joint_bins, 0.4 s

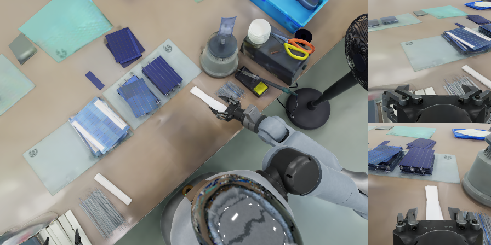R joints -114 60 47 127 27 -17 -4, 336 -318 44, 82 13 -55, 19 -98 5, 61. L joints 97 -69 -88 -113 -10 27 72, 302 443 113, 75 -34 -57, -40 -91 2, 103. Camera 110 41 1176, 21 -17 -96, -64 -77 0

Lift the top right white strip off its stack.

128 129 132 126 136 125 124 154 128 128 128 128 128 128 128 255
